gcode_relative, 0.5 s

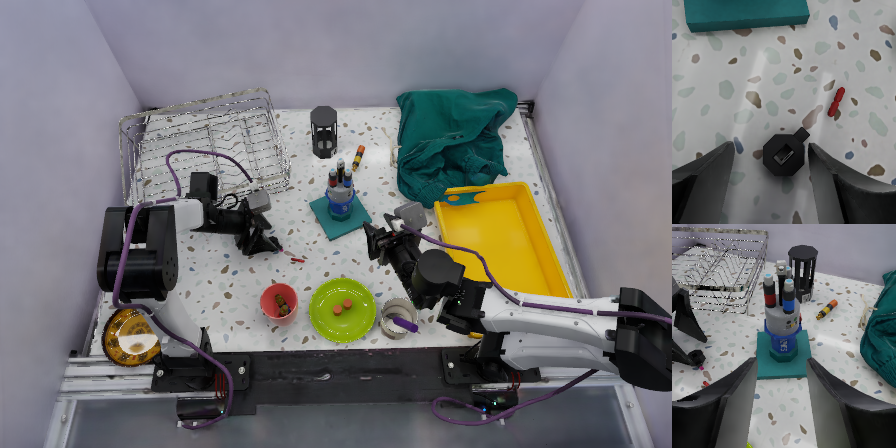R 238 -64 231, 92 38 -1, 38 -92 0, 40. L 313 174 33, 15 -84 -52, -96 -25 12, 58. Camera -178 23 961, 49 -1 -87, -3 -100 0

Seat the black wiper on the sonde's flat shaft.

T1 G91 G1 X0.0 Y0.0 Z0.0 A0.0 B0.0 C0.0 S40.9
T2 G91 G1 X0.3 Y0.4 Z-0.3 A0.0 B0.2 C0.1 S57.6
